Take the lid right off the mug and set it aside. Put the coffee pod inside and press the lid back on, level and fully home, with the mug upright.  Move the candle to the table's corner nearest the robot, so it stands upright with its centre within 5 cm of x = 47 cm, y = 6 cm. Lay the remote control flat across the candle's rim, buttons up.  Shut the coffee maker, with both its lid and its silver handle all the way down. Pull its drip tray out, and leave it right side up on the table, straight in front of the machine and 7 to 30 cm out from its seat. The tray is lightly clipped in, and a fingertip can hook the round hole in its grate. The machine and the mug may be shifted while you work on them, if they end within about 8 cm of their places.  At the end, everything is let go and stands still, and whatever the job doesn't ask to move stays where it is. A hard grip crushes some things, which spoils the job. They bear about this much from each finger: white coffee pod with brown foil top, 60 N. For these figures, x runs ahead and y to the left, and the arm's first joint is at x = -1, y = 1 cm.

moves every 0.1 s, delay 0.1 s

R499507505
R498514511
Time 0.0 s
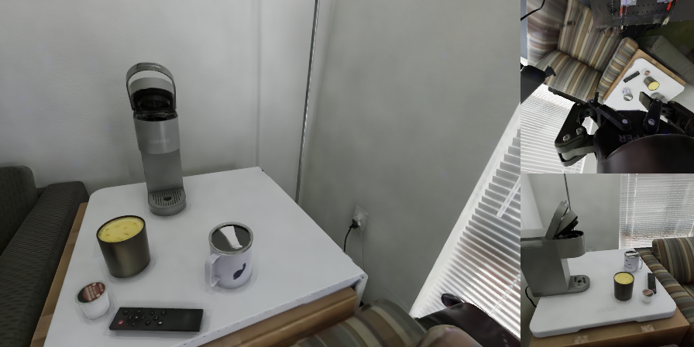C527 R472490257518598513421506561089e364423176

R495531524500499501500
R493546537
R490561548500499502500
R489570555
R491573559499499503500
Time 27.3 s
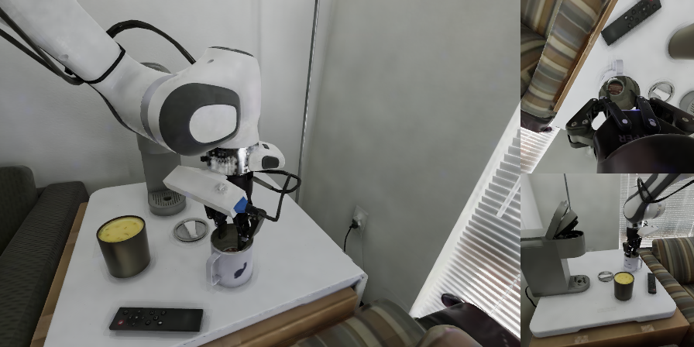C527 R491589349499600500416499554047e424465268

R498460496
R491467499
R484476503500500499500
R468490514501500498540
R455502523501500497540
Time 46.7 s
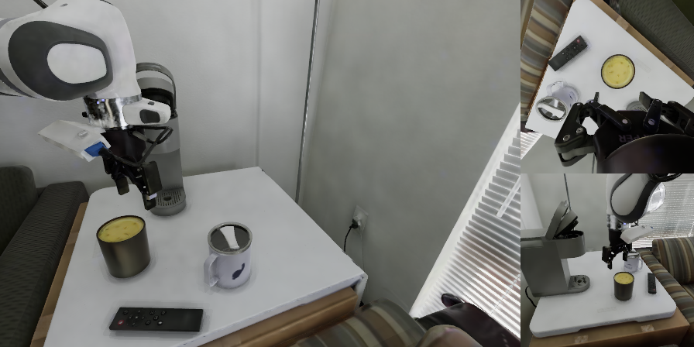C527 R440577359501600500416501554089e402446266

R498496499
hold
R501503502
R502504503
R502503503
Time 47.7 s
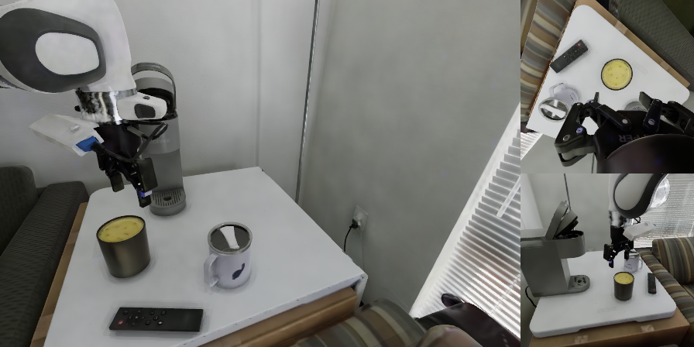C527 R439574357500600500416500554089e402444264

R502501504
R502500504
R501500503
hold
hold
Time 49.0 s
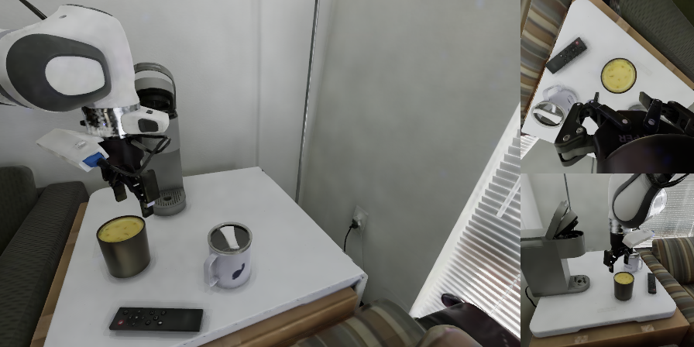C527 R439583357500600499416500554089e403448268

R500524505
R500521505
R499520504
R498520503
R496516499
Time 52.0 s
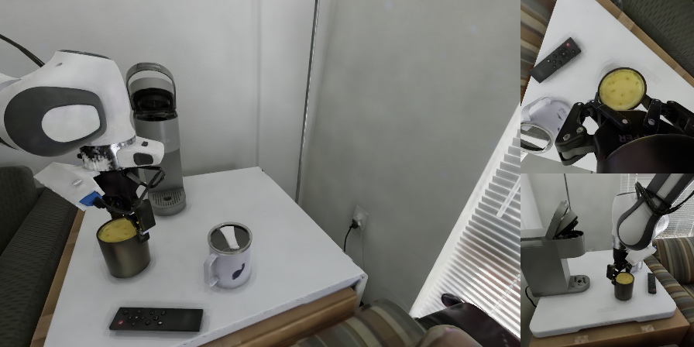C527 R436594354500600501416499554087e404452271

R501502501499500500460
R501502501
R501502501
R501502501
R501502501
R501492501
R501481500
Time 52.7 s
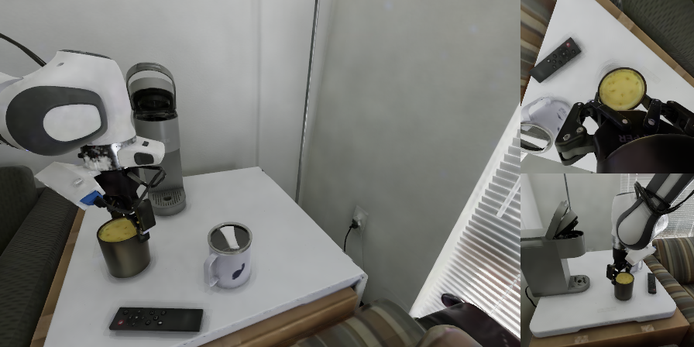C527 R436594355500600500416500554087e404452271

R500472492
R499463484
R497463462
R494464440
R491468422
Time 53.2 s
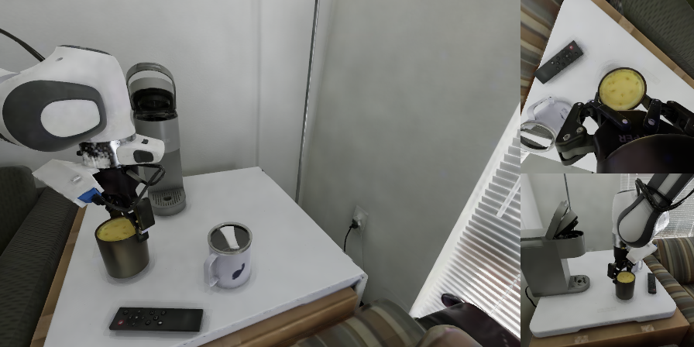C527 R436592351499600499416500554087e403450269

R489471414
R489473420503500499490
R489473429504500499490
R491478448504500499490
R493483464505500499490
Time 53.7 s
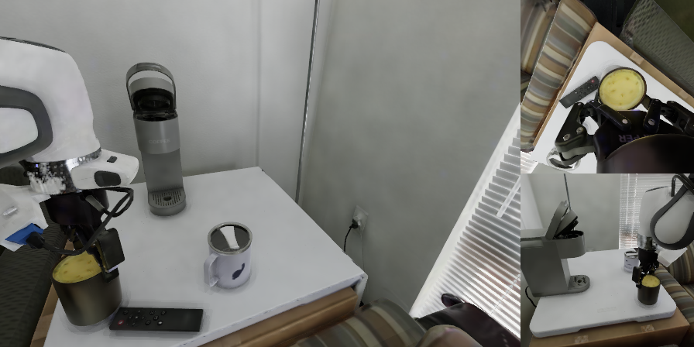C527 R434591326499600496416501554087e402439260

R496490479505500499490
R498495489505500499490
R499495495505500499490
R499495499505500499490
R499495501505500499490
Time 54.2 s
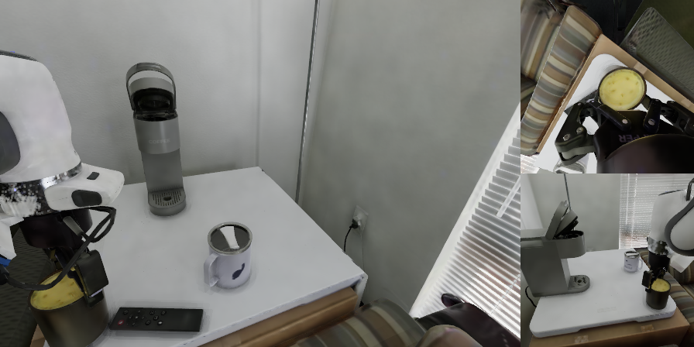C527 R433594319499600496416501554087e402437258

R499496501504500499490
R499499501504500499490
R499501500504500499490
R499501500504500499490
R498501500504500499490
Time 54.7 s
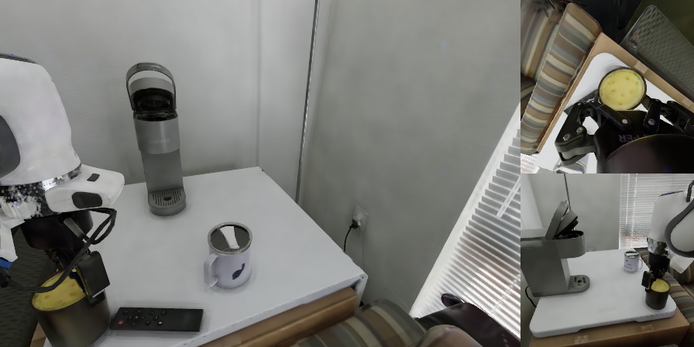C527 R433594319500600497416501554087e402438258

R498501499503500500490
R498501499503500500490
R498501499503500500490
R498501499503500500490
R498501498
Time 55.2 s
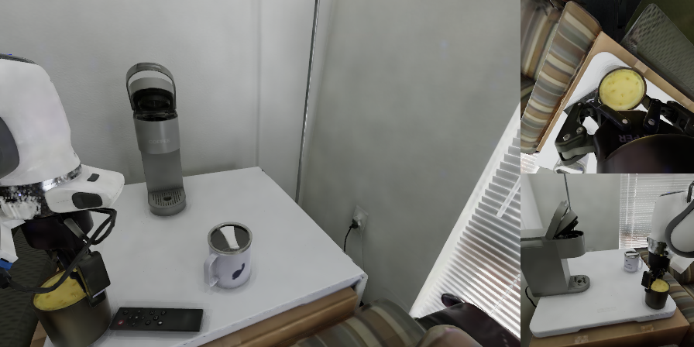C527 R433594320500600498416501554087e402438258

R498501498
R498501498
R498501498
R498501498
R498501498
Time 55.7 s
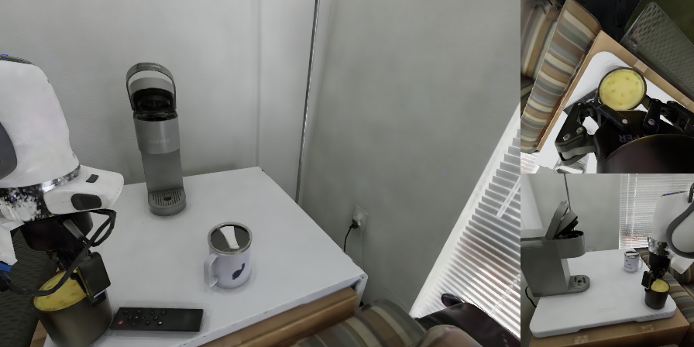C527 R433594320500600499416500554087e403438258

R498501498
R498500498501500500514
R498499498
R501498504
R505495510
R507481512
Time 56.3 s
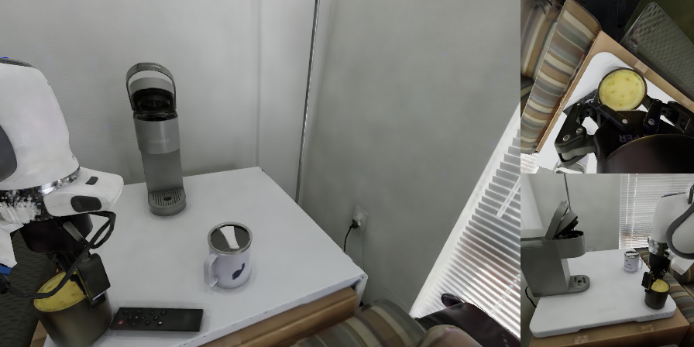C527 R433595320500600499416501554089e403438258

R507467512
R506447518504495500500
R505429523506490500500
R505417535510483500471
R505412543512479500471
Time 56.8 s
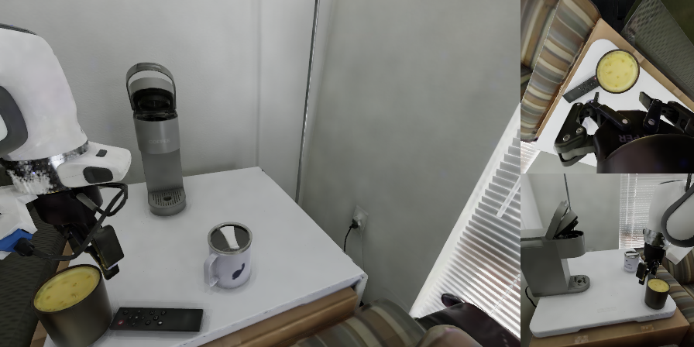C527 R436585329501600505413499549087e402435255

R506413548514476500475
R506417550514475500484
R506420551514474499494
R506422552515473499500
R506423553515473499500
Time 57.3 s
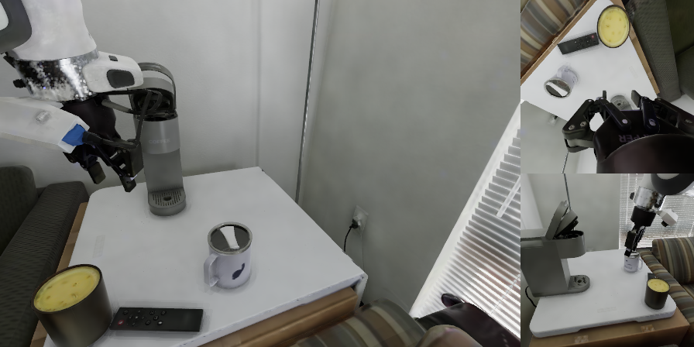C527 R439556349499597525402493521060e402428245

R506423553515473499500
R507423554515473499500
R506423555515472499500
R506427554514473500500
R506432554514474500500
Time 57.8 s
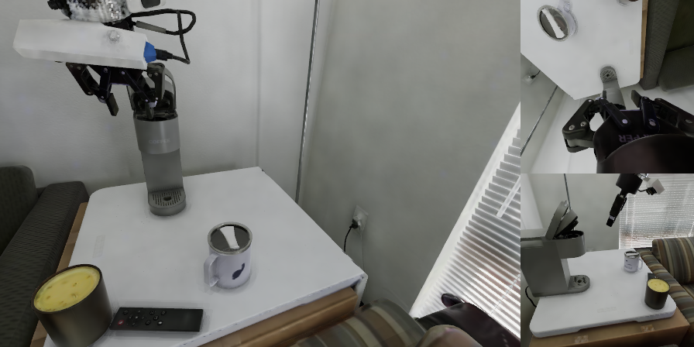C527 R442529370490590543401495486060e404428243

R505444547512478500500
R505454541510482500500
R503468530507486501500
R501476522505489501500
R499484513503493501500
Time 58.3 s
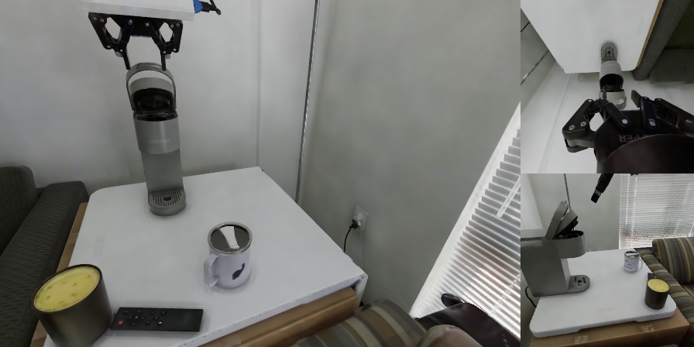C527 R445512385480583552407500464060e409431246

R498488507501495501500
R496491502500497501500
R496491499
R496492498
R496492497
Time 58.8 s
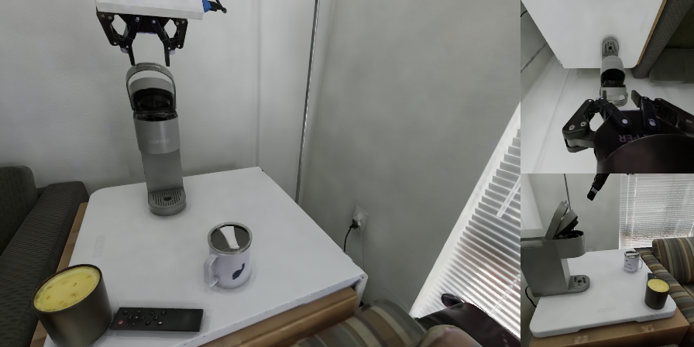C527 R445510388478582553408501461060e411433248

R497492497
R499494497
R499497497
R500498497
R499499497
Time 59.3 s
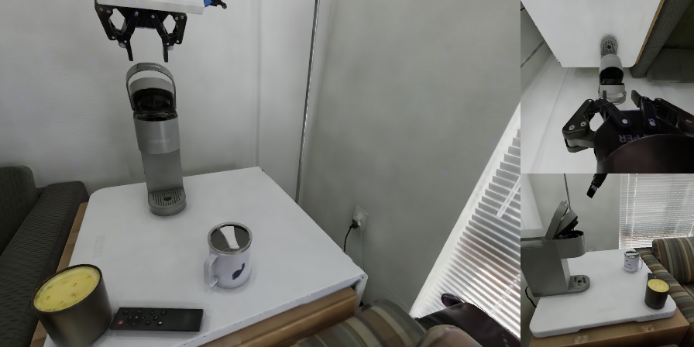C527 R444508388476582553409500459060e411433248

R499499497
R499500498
R500501498
R500501498
R500502498
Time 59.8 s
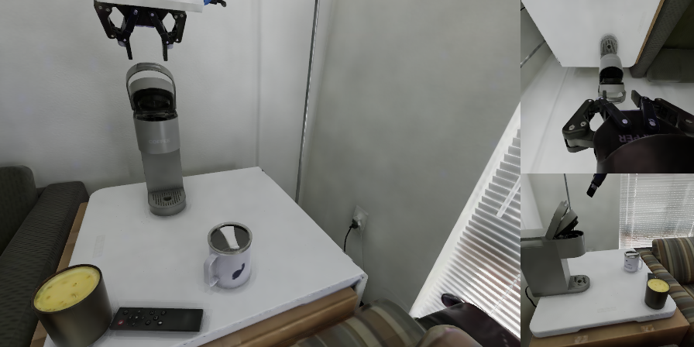C527 R444508388476582553409500459060e411433247

R500502498
R500502498
R500501498
hold
hold
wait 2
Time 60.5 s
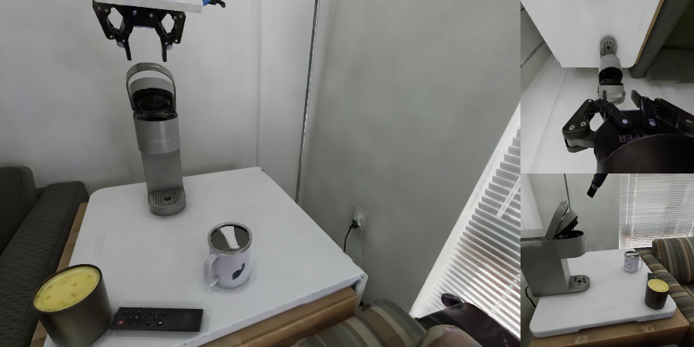C527 R444508388476582552409500459060e411433247

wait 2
R497497510
R493493519
R485486540500502500500
R478480560
R474486575
R474496582
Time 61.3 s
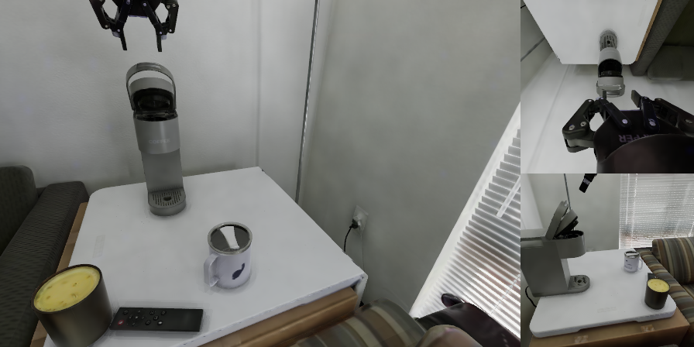C527 R437502397478582553408501460060e410436252

R482513573
R489525563
R499535544
R505540529
R510535510
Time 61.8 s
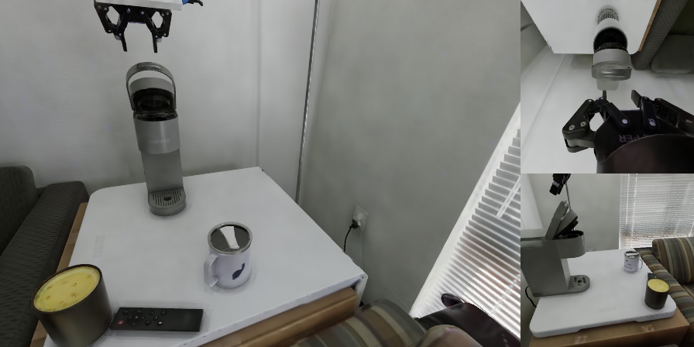C527 R430507414477582552409500459060e410448265

R513528498
R515522488
R515521480
R513524474
R510526471
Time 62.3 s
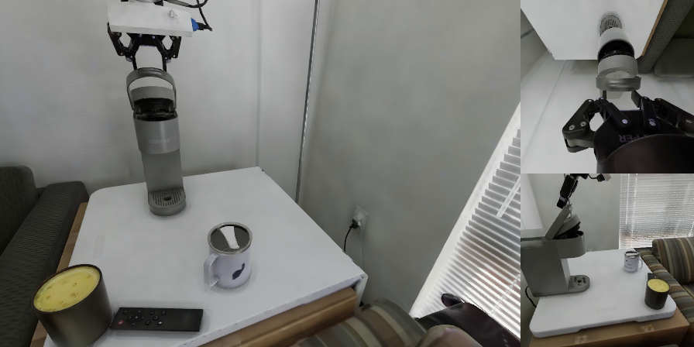C527 R435517412477583552408499461060e412450265

R507526473
R504524477
R501523482
R500521486
R499520489
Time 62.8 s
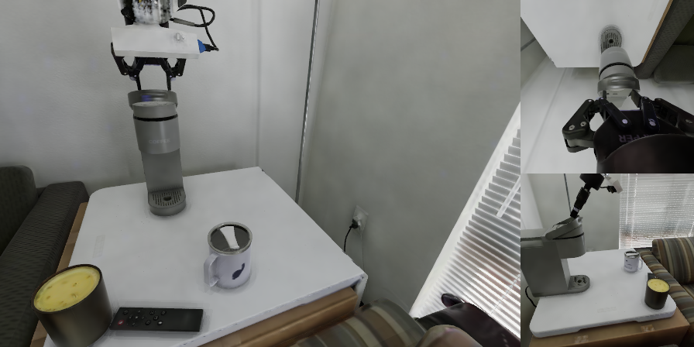C527 R439525404477583552408500461060e414446261

R499521490
R499522491
R499523493
R499523494
R499523496
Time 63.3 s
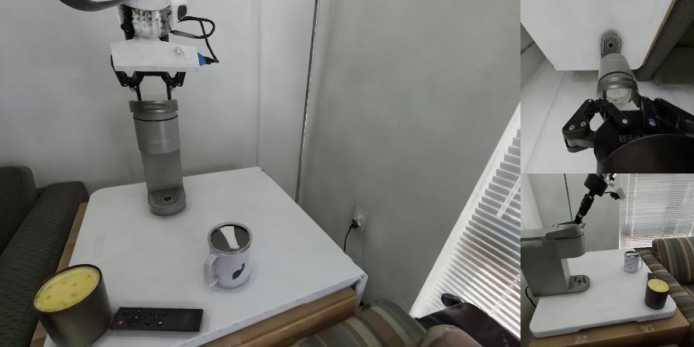C527 R439530401478583552408500461060e415445260

R499518498
R499512501
R499507504
R499504505503501501500
R499504506503501501500
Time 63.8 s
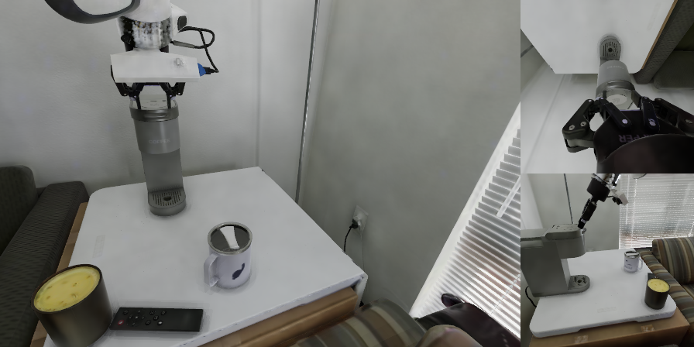C527 R440534399478583551408500460060e416445260

R499504505503501501500
R499504505
R499504504
R499504503
R499505503
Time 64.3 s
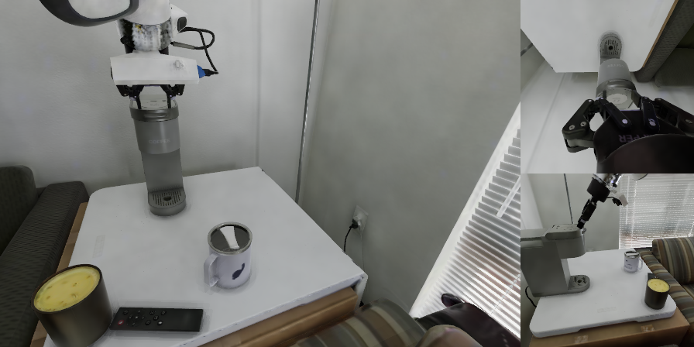C527 R439534399478582553408500461060e416445260

R500505502
R500505501
R500505501
R500505501
R500504501
R500504501
R500505501
R500505501
R500505501
R501494499
R502484497
R508481483499500500460
R513479468499500500460
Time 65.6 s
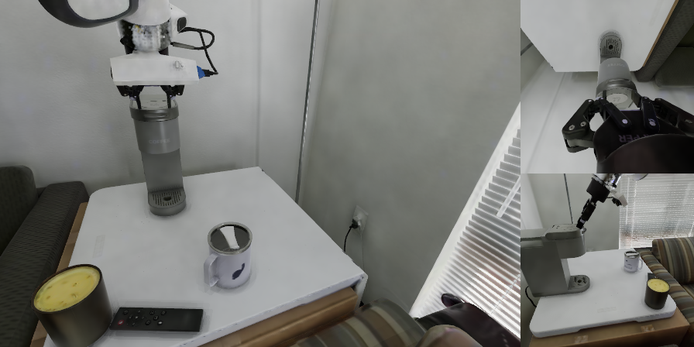C527 R439534400478582553408500461059e416445259

R514491456500501500460
R510505448499502500460
R501530450500505500462
R492551455501507499472
R486567467501509499481
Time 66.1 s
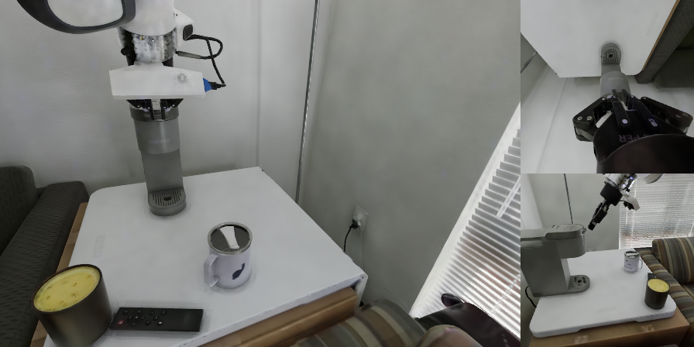C527 R444540388478580555407499464014e418442254

R484575478501509499491
R487575502502509500500
R491573523503510501500
R495569543504510501500
R499565559505510501500
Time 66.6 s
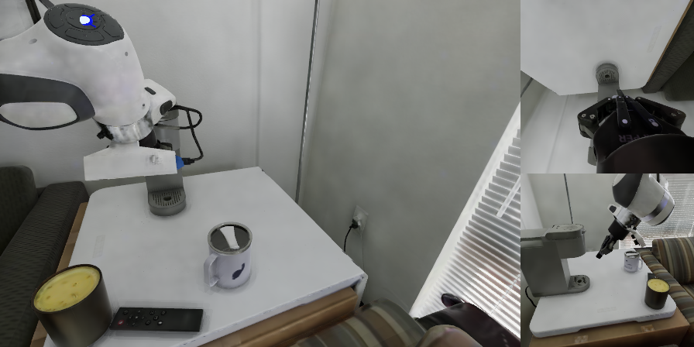C527 R438570382485581557403500475000e423452259

R500557564506509501500
R503551564506509500500
R507538554505508500500
R509527545504507499500
R511511534503504499500
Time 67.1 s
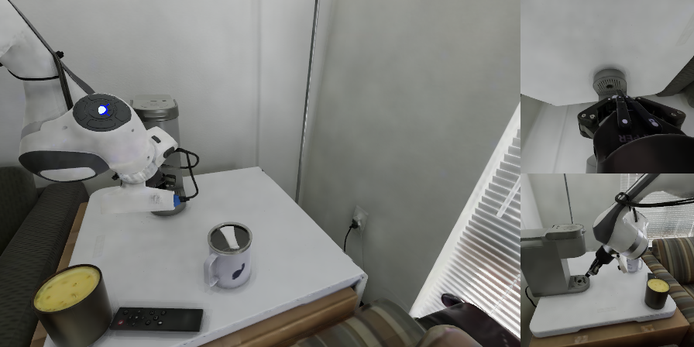C527 R434593396489578561401499484000e424475273

R511498526503503499500
R510491519
R509488515
R507488512
R505489511
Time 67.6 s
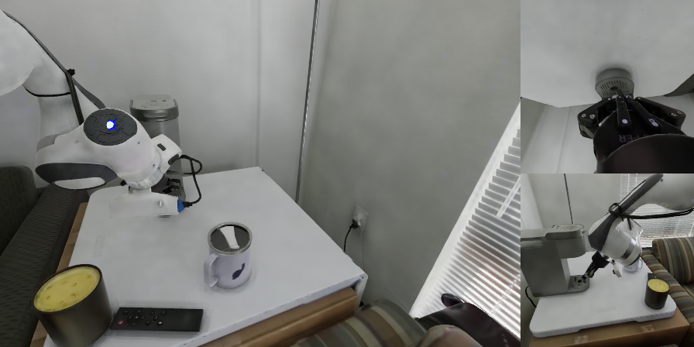C527 R436597401491577563401499487000e422482276

R503492509
R501496505
R499499502
hold
hold
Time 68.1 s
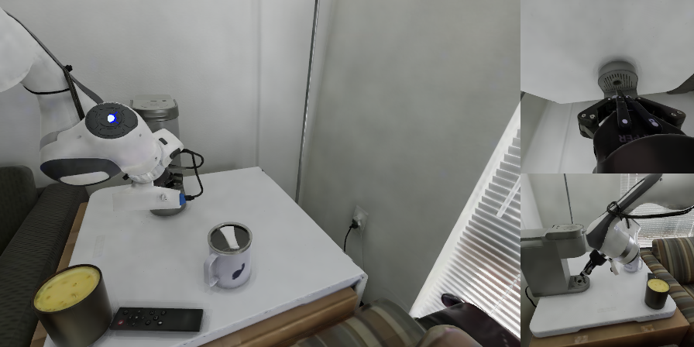C527 R437594404493576564401501488000e421482276

hold
hold
hold
hold
hold
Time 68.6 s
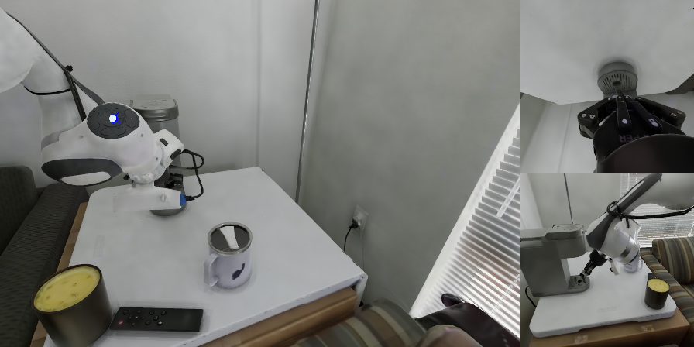C527 R437595404492576564401500488000e421483277

R499504505
R498510511
R498515513
R498519515
R498521512
R500521509
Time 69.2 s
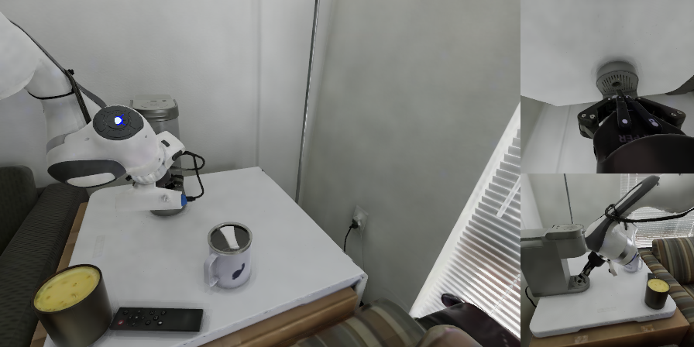C527 R436597406491577563401499487000e419485278

R501520506
R502518505
R503513505
R502509505
R501507504
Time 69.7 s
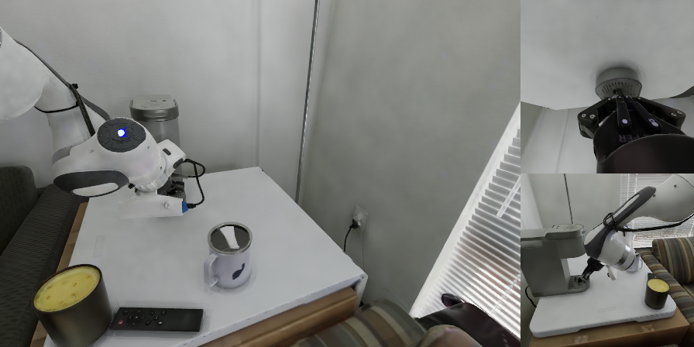C527 R436602407491577563401499487000e418491279

R500506503
R500506502
R500506501
R500505500
R500504499
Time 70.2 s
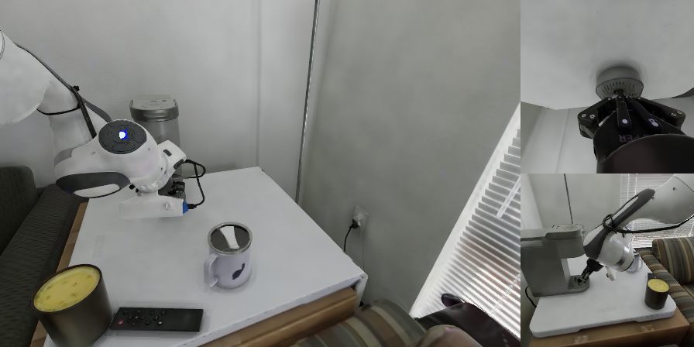C527 R436603409492576564401500487000e418492279

R500503499
R500503498
R500502498
R500502498
R500502498
R500502498
R500502498
R500502498
R500502498
R502502494
R504502490
R505502485
R507502481
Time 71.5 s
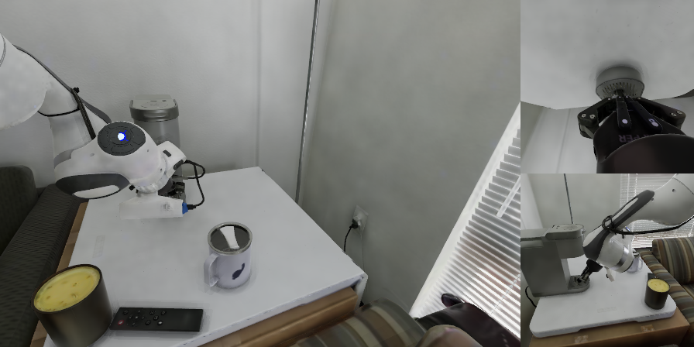C527 R436603409492576564401500488000e418493279

R509501476497499500500
R511501472496499500500
R511500467493499500500
R511499462490498499500
R511499457486498499500
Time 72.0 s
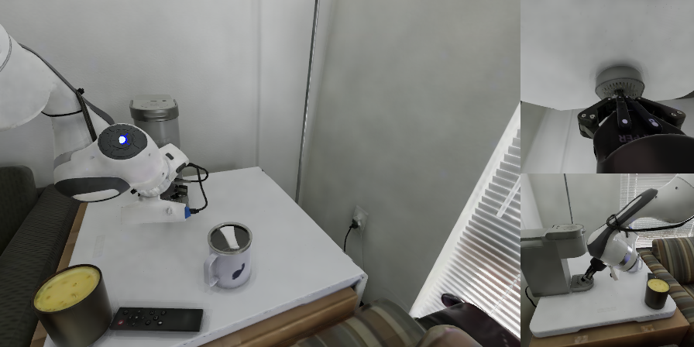C527 R440604404493577564401501489000e421490278

R511499455484499500500
R507499461486499500500
R505498463488500501500
R503498467490500501500
R502498469491500502500
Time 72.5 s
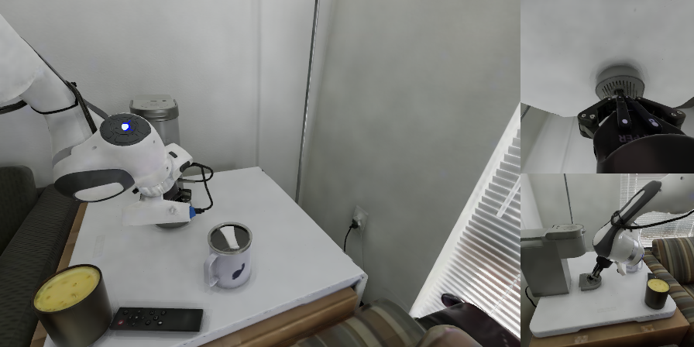C527 R444604395496584555401503488000e419482277

R501498472491500502500
R500498474492500503500
R499498476492500503500
R499498476493499502500
R499498476493499502500
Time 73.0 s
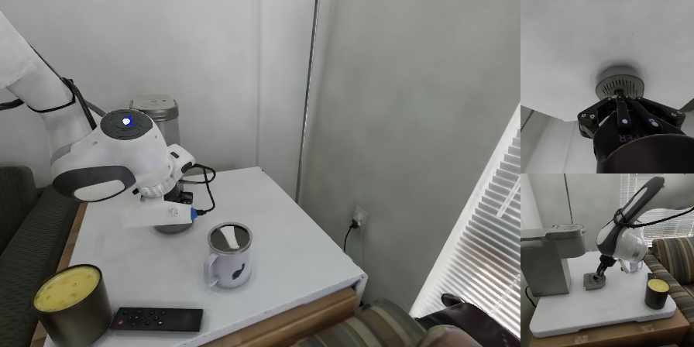C527 R446604390496586550401503488000e418479277

R498498478493499502500
R497498481494500503500
R496498483495500503500
R495498485495500503500
R495498486495499503500
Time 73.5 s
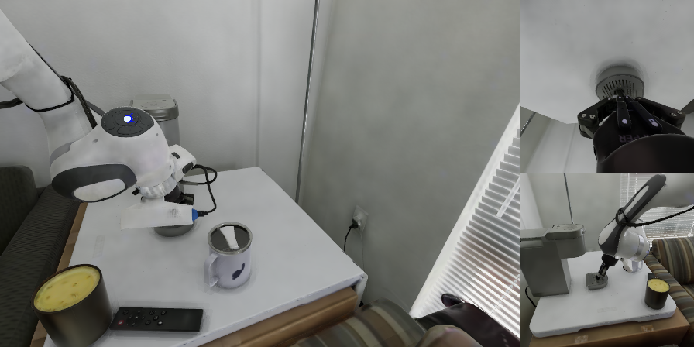C527 R447604388496587548401503488000e418477277

R495498487496499502500
R495498487496499502500
R495498489496500502500
R495498492497500502500
R496498496
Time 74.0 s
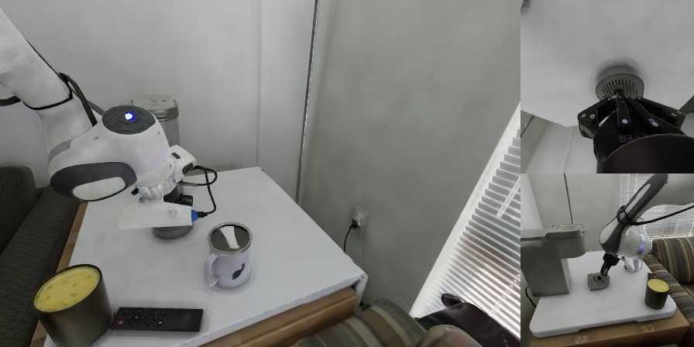C527 R447604385495589546401500488000e418475276

R497498500
R498498502
R499498503
R500498504
R500498504
R500498504
R500498504
R500498504
R500498504
R501498503
R501498503
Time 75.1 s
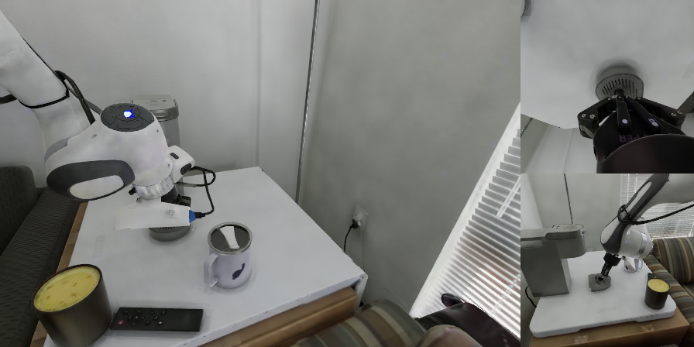C527 R446604384494590544401500487000e417474276

R501498503
R501498503
R501489503501500500540
R501480503501500500540
R502478496500504501540
R501480487498508502540
R501485469495518504540
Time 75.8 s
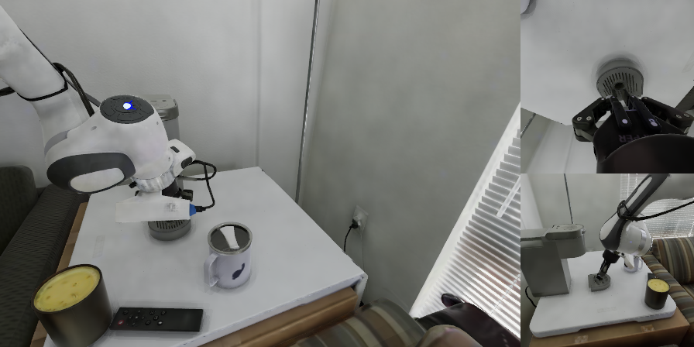C527 R446600385495589545401499489026e416471276

R503489454492526505532
R504490442491533506523
R504489436490537506514
R504488433490540506505
R504487431490541506500
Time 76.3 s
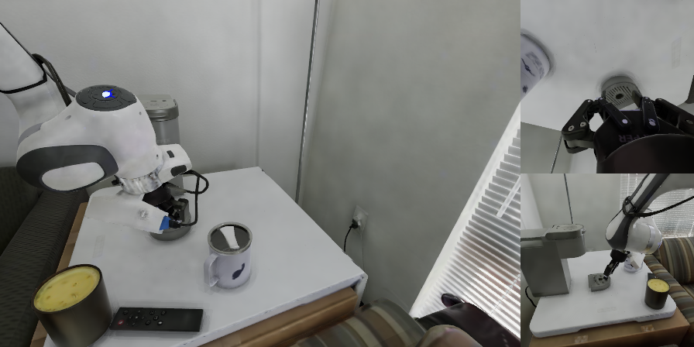C527 R448599371500593537403491523063e410463274

R504487431491541506500
R502487431491541507500
R501488431491541508500
R501488433491541509500
R504487435491540509500
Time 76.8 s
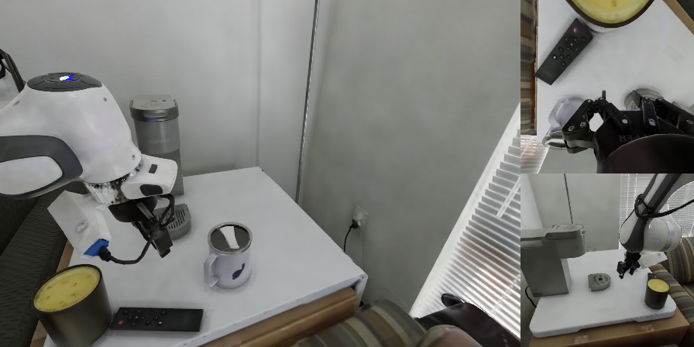C527 R451597349508597522428490569063e398453273

R507487438491540509500
R512486443491540509500
R516486447492539509500
R517487455493534508500
R516488461494529507500
